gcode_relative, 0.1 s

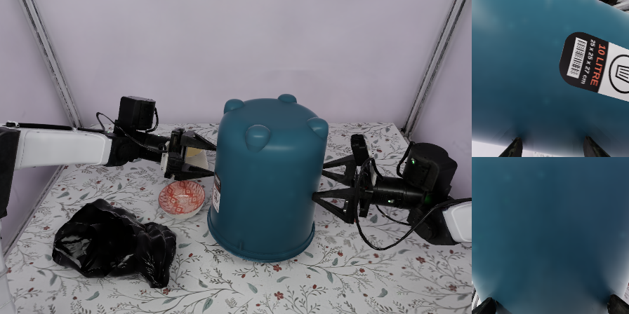R 283 -154 203, 26 96 -5, 96 -26 -13, 94. L 344 69 208, -14 -98 -17, -44 21 -87, 52. Camera -172 4 651, 77 2 -64, 1 -100 -1

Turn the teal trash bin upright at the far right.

T1 G91 G1 X2.9 Y-2.8 Z5.4 A1.6 B3.2 C0.3 S94.2
T2 G91 G1 X2.4 Y-3.9 Z2.4 A1.5 B3.5 C0.1 S51.8
